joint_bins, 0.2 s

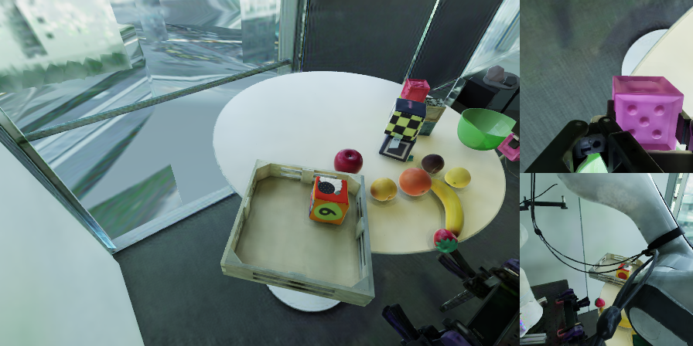R joints -24 23 -26 -124 17 142 -29, 367 -435 90, 2 0 -100, 44 90 1, 50. Camera 315 448 518, 58 -38 -72, -55 -84 0

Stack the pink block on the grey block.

131 115 125 134 116 111 130 28
